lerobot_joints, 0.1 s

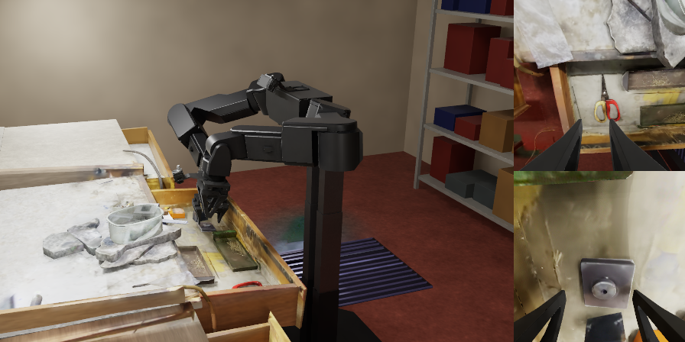R joints -65 37 114 -119 -48 -6 71, 376 -131 -108, 9 -4 -100, 100 -2 9, 68. L joints 107 -67 -108 117 100 44 -71, 508 331 140, 20 -1 -98, -8 -100 0, 27. Torso joints 42. Base. Camera 875 1631 739, -34 -88 -34, -93 36 0
{"right_j1.pos": -64.9, "right_j2.pos": 37.3, "right_j3.pos": 113.8, "right_j4.pos": -119.0, "right_j5.pos": -47.9, "right_j6.pos": -6.2, "right_j7.pos": 71.4, "right_grip.pos": 68, "left_j1.pos": 106.6, "left_j2.pos": -66.8, "left_j3.pos": -108.2, "left_j4.pos": 117.1, "left_j5.pos": 99.5, "left_j6.pos": 44.0, "left_j7.pos": -71.3, "left_grip.pos": 27, "t1.pos": 42.3, "forward.pos": 0.0, "left.pos": 0.0, "turn_left.pos": 0.0}

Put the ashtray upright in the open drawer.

{"right_j1.pos": -70.0, "right_j2.pos": 38.2, "right_j3.pos": 109.4, "right_j4.pos": -122.6, "right_j5.pos": -55.9, "right_j6.pos": -7.2, "right_j7.pos": 75.4, "right_grip.pos": 69, "left_j1.pos": 106.6, "left_j2.pos": -66.8, "left_j3.pos": -108.2, "left_j4.pos": 117.1, "left_j5.pos": 99.5, "left_j6.pos": 44.0, "left_j7.pos": -71.3, "left_grip.pos": 28, "t1.pos": 42.3, "forward.pos": 0.0, "left.pos": 0.0, "turn_left.pos": 0.0}
